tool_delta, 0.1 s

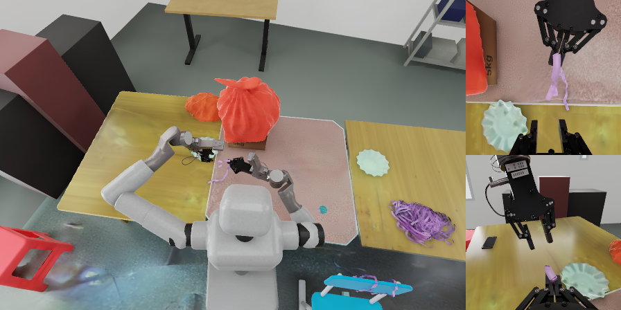R -47 1040 584, -90 11 43, 43 -1 90, 2. L -136 1025 605, 39 91 14, -11 20 -97, 28. Camera 1307, -2 86 51, 100 2 0

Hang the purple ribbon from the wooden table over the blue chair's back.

R494519477493499501498 L475498490500500500501
